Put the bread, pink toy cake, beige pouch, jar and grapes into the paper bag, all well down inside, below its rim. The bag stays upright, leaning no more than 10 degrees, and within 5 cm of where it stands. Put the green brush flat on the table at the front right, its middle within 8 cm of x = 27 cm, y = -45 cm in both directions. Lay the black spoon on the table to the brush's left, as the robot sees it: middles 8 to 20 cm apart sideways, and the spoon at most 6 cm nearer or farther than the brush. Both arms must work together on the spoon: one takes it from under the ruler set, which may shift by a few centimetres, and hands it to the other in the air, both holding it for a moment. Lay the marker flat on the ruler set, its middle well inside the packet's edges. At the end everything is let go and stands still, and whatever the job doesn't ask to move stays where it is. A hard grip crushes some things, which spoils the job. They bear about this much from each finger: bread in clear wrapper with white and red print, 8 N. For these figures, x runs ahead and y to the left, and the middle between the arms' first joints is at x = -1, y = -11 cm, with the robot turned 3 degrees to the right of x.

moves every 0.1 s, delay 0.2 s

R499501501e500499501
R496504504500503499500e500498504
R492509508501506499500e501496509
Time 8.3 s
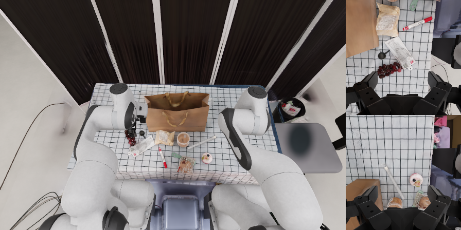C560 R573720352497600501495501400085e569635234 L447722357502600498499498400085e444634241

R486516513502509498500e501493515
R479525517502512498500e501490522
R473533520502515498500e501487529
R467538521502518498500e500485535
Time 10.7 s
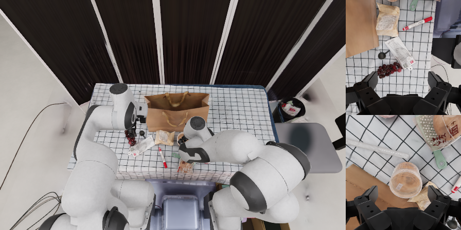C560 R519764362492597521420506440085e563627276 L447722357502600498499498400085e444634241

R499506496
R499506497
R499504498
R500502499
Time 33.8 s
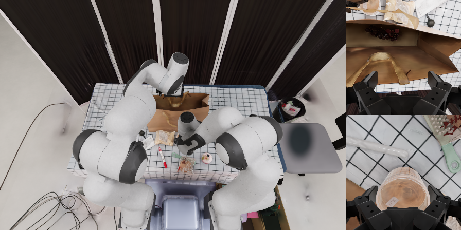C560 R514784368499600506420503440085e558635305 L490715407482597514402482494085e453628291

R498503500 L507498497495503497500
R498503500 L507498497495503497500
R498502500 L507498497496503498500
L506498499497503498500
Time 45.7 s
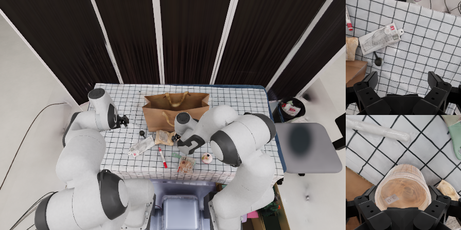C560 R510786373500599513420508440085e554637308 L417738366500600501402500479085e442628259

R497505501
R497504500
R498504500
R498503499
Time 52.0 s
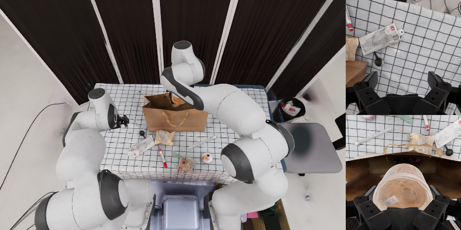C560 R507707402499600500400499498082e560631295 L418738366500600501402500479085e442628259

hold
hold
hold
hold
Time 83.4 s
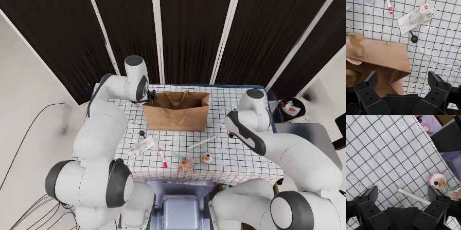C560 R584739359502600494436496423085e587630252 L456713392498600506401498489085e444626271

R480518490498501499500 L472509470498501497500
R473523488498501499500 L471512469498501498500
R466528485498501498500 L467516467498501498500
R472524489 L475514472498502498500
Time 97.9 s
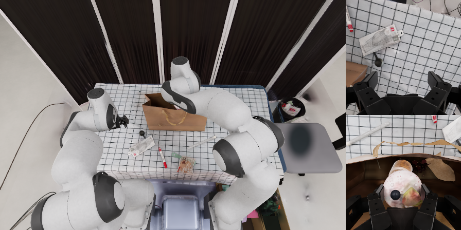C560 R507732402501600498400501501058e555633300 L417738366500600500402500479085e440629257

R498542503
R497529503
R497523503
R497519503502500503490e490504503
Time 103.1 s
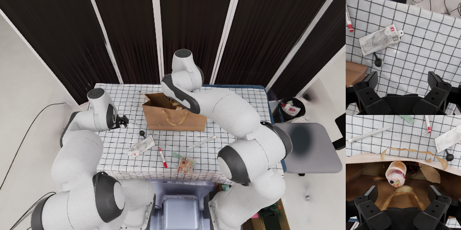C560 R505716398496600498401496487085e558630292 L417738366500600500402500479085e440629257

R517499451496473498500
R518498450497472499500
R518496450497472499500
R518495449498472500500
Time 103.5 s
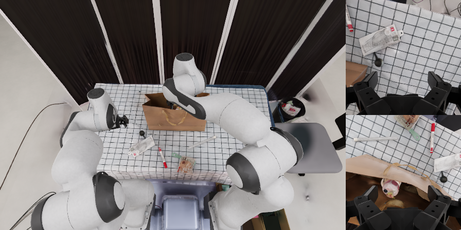C560 R507716385496600492410493458085e564628285 L417738366500600500402500479085e440629257

R518495450498472500500
R518495450498472501500
R519496450498472501500
R519496451498472501500
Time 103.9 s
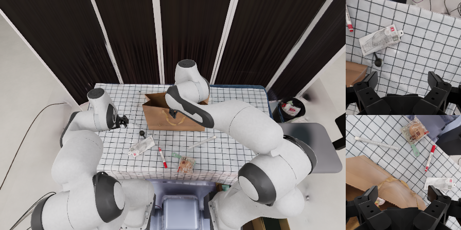C560 R508715373495599488425489435085e571627278 L417738366500600500402500479085e440629257

R519496451498472501500
R518496451498472502500
R518497452498472502500
R518498453498472502500
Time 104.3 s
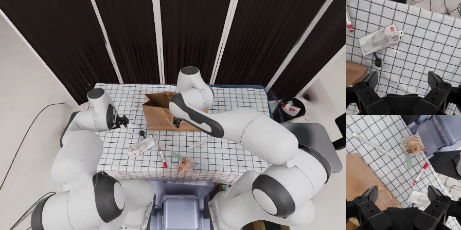C560 R510715360494599484447483417085e578627272 L417738366500600500402500479085e440629257

R519499455498472503500
R518502458499473503500
R518504461499473504500
R518508464498473504500
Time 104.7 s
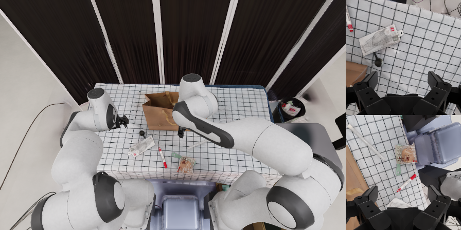C560 R511715349494598480469479407085e585628267 L417738366500600500402500479085e440629257

R518510466498472504500
R517514470498472504500
R516516473498473505500
R515520477499473505500
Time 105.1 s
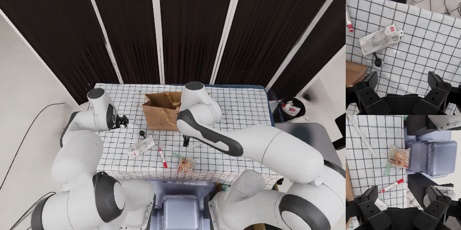C560 R513718339493597476497476403085e591629263 L417738366500600500402500479085e440629257

R513523480499473506500
R511526485500473507500
R510529488500473507500
R509533491500473507500
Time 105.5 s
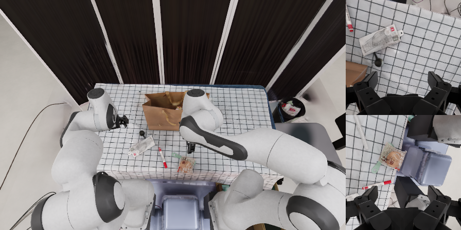C560 R515724332494595471525473407085e595631263 L417738366500600500402500479085e440629257

R508535494500473508500
R507538497499473508500
R506541500499473507500
R506543502499473507500
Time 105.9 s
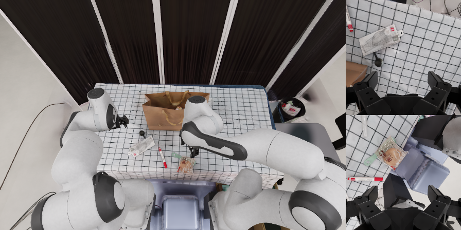C560 R516734328492594467554477419085e597631267 L417738366500600500402500479085e440629257

R505545503500473507500
R504545503499473507500
R504545502499473508500
R503544502498474508500
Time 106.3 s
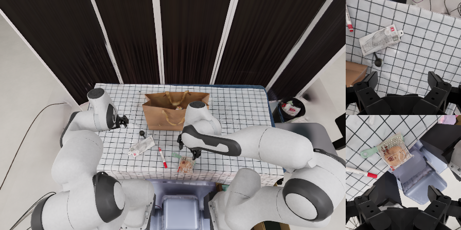C560 R516745328491593464573482435085e594630272 L417738366500600500402500479085e440629257

R501543501498475508500
R501532501498482506500
R501529502499484505500
R500525502499486505500
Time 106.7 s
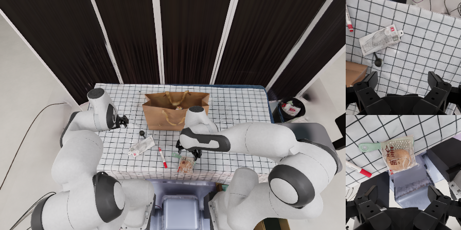C560 R517757328491592461589490456085e587629279 L417738366500600500402500479085e440629257

R500523502499486505500
R501521501499488504500
R501515501499492501500
R501513502499493501500
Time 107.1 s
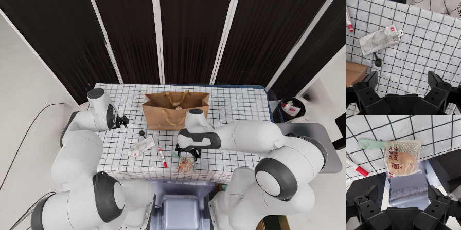C560 R517764328491591459595495469085e579628283 L417738366500600500402500479085e440629257

R500511502500493501500
R499510503500493502500
R499511503500493502500
R499511503499493502500
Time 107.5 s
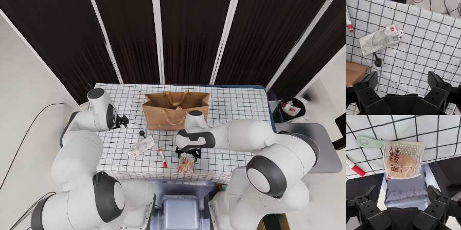C560 R517768327491590458597498476085e574628285 L417738366500600500402500479085e440629257

R500510503499494501500
R500508504500496500500
R500505504
R500502503
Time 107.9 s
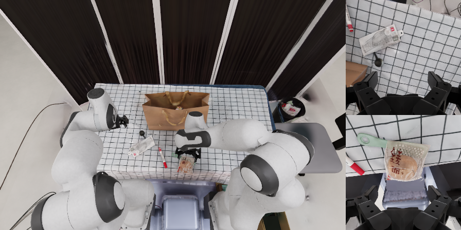C560 R517770327491590457598501481085e571628286 L417738366500600500402500479085e440629257

R499501503
R499500503e490500500
R499500502
R500501502
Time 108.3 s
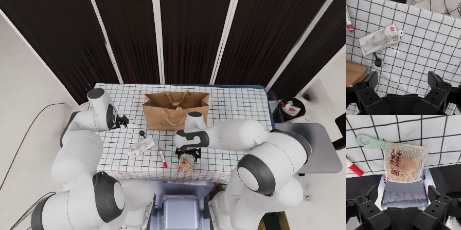C560 R517771328491590457598501482085e569628286 L417738366500600500402500479085e440629257

hold
hold
hold
hold
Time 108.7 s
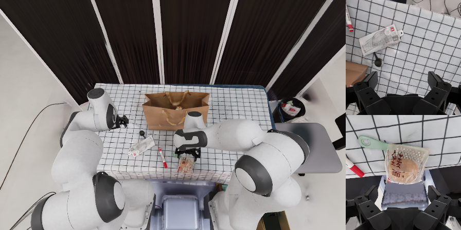C560 R517771328492590458598501483085e567628286 L417738366500600500402500479085e440629257

R500498498
R500498499
R499498499
hold
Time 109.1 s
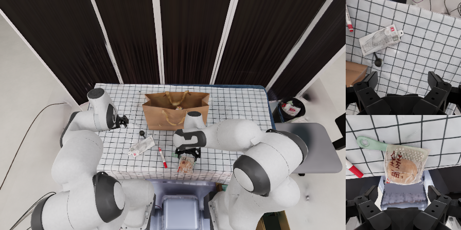C560 R517772328492590457599500483085e566628286 L417738366500600500402500479085e440629257

hold
hold
R499511495500502500500
R498522492500504500500
R499535489500505499500
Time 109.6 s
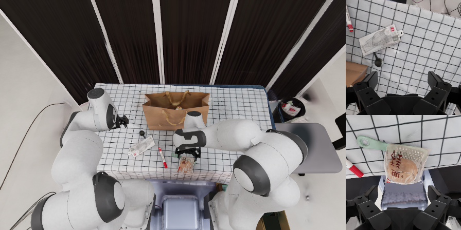C560 R517771328492590457598500483085e566628286 L417738366500600500402500479085e440629257

R501543489501504498500
R503541492502502496500
R505537496503500496500
R505532499504499496500
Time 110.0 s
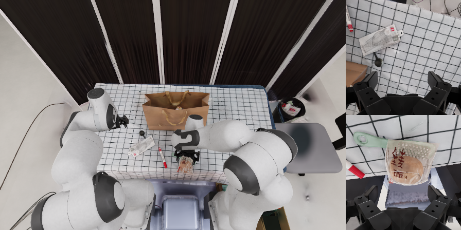C560 R515777325486588455597503476085e559629288 L417738366500600500402500479085e440629257

R503527501504499497500
R503520503504499497500
R502517504503499498500
R502515504503499498500
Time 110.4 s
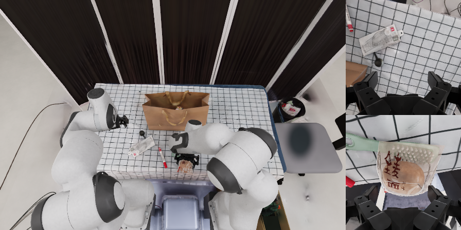C560 R515786322488588455597501476085e548632289 L417738366500600500402500479085e440629257

R502515504503499498500
R503515504503500498500
R503515504503500498500
R504515505503500498500
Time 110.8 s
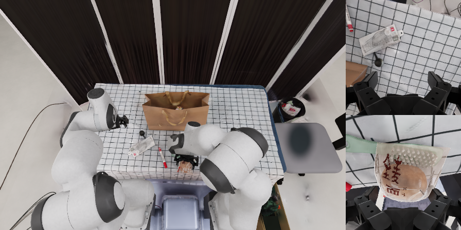C560 R515789321488588455597501476085e543634290 L417738366500600500402500479085e440629257

R504512506503499498500
R504509506503499498500
R504506507503499498500
R504505507503500499500
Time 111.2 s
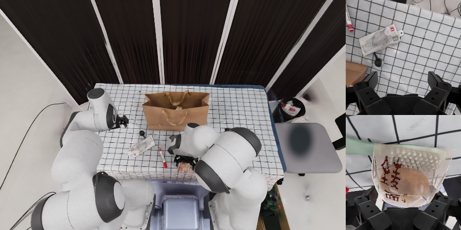C560 R515792321489588455597501477085e539635290 L417738366500600500402500479085e440629257

R504504506503500499500
R504504506503500499500
R504503504503500499500
R503503502
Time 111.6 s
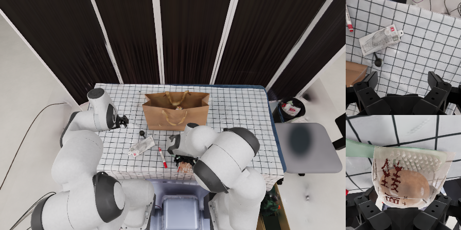C560 R515792322489589456597501477085e538636290 L417738366500600500402500479085e440629257

R502502500
hold
hold
hold
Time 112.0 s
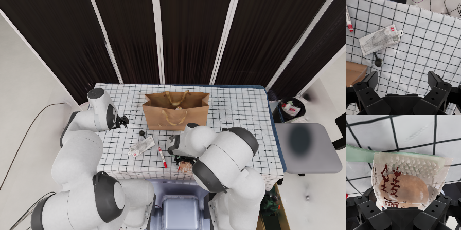C560 R515793323490590457597500477085e538636290 L417738366500600500402500479085e440629257

hold
hold
hold
R499498500
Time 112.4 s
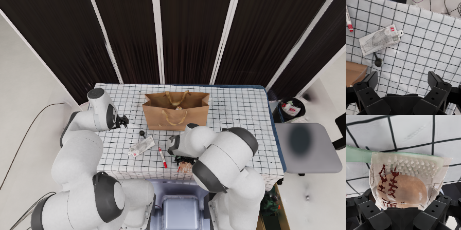C560 R516793322490590457597500477085e537636290 L417738366500600500402500479085e440629257

R499498500
R499498500
R499498500500500500481
R499498500500500500481
R499498500500500500484
R499498500500500500493
hold
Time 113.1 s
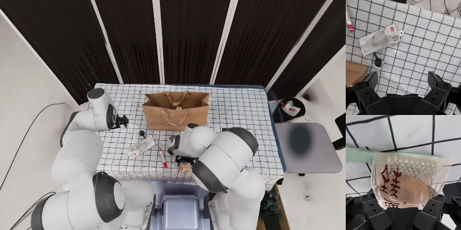C560 R516793323490590458597500477066e538636290 L417738366500600500402500479085e440629257

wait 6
R501486500
R500473500
R494452504
R487434507500500502500
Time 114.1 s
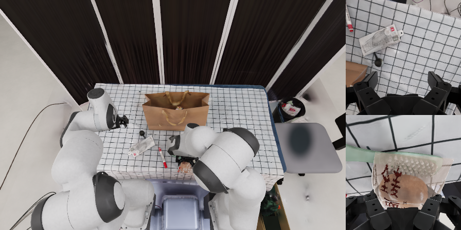C560 R516792323491590458597499478066e540635290 L417738366500600500402500479085e440629257

R478425514501500504500
R472421519502501505500
R469422524503500505500
R471424528503500503500
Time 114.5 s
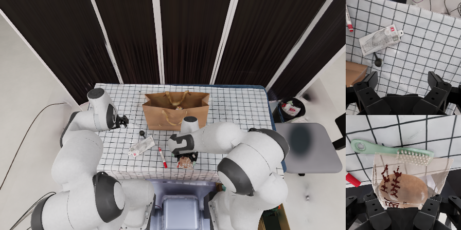C560 R514777327494592460598497480066e558629287 L417738366500600500402500479085e440629257

R473427532503499501500
R475429534504498499500
R475430535504498498500
R475431535505497497500
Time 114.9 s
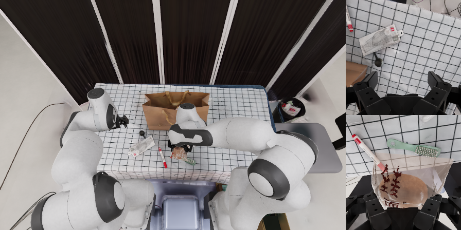C560 R503752337489593464598504480066e576628284 L417738366500600500402500479085e440629257

R475432536505497497500
R476433538505497496500e476498497
R476438544506497496500e467499500
R477444552508496495500
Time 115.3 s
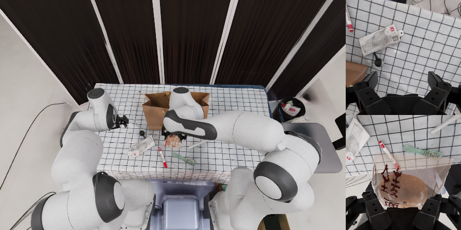C560 R496734345489594469598506482066e577628283 L417738366500600500402500479085e440629257

R481460555508495494500
R484474555508494493500
R487484554507494493500
R491493542505494494500
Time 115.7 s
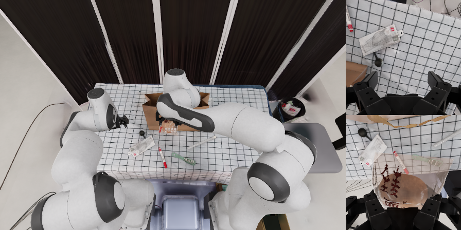C560 R490716358489596476598508484066e572627283 L417738366500600500402500479085e440629257

R493497543505494494500
R493499546506493495500
R493499551506493495500
R493499543505494496500
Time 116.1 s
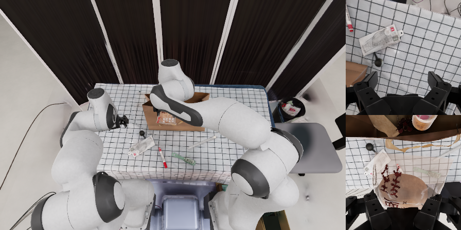C560 R488713371492598483599506487066e563628286 L417738366500600500402500479085e440629257

R492501544505494496500
R491502544505494496500
R490503545505494497500
R490504543505494498500
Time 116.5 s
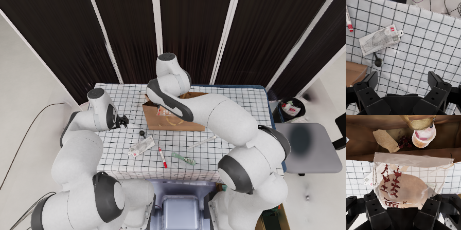C560 R488711382496599490600503491066e555630289 L417738366500600500402500479085e440629257

R490505532503495499500
R489505528502496499500
R489505525502496499500
R489504524502496500500
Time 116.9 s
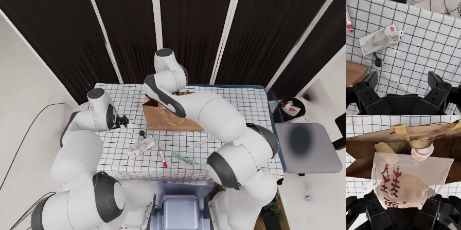C560 R488711393499600496600501495066e548632292 L417738366500600500402500479085e440629257

R490504522501496500500
R491505520501497500500
R491505519501497500500
R491505518501497500500
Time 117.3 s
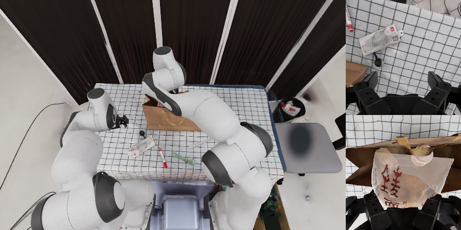C560 R488711397500600498600500496066e546634293 L417738366500600500402500479085e440629257

R491505518501496500500
R491505516500496500500
R491506513500497501500
R491506511e490507510
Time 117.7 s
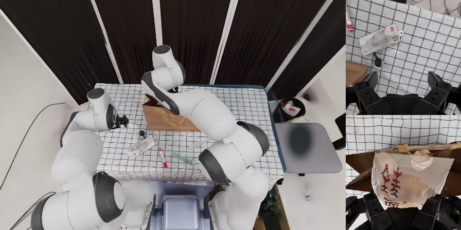C560 R487711400501600500600499497066e544635294 L417738366500600500402500479085e440629257

R492506509
R492505507
R492505507
R492505506
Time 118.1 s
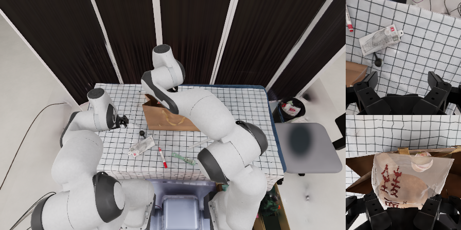C560 R487711401501600501600499497066e543635295 L417738366500600500402500479085e440629257

R492505505
R495504504
R497502502
hold
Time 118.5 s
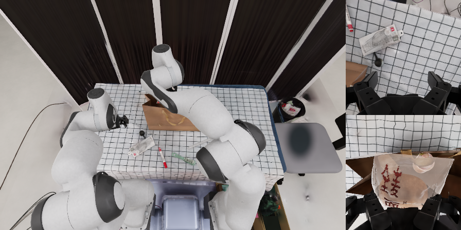C560 R486712403500600500600500499066e542636296 L417738366500600500402500479085e440629257

hold
R501498498
R502498498
R502499497
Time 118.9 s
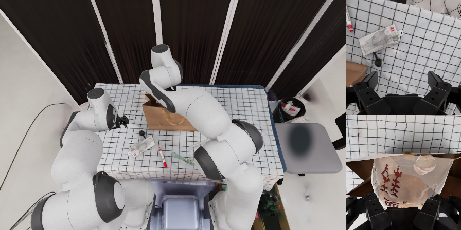C560 R485713404500600501600500499066e541637297 L417738366500600500402500479085e440629257

R502499497
R501499497
R501499497
R501499498
R501499498
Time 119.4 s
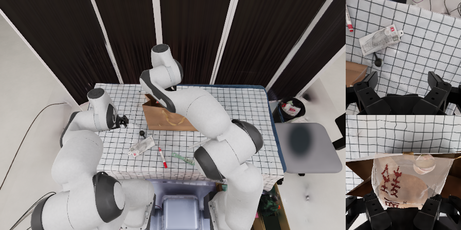C560 R485713404500600500600500499066e541637297 L417738366500600500402500479085e440629257

R501499498
R502511498
R504524498
R504539498
R503550500
R501556501
R500543503
